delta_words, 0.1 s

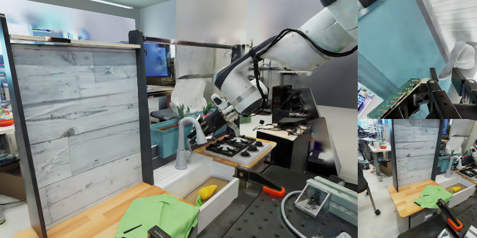R 55 302 857, -74 66 14, 29 50 -82, 24. Camera 409, 0 24 97, 100 0 0

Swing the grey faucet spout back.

R right 8 up 11 near 3 tipaway 0 open 1
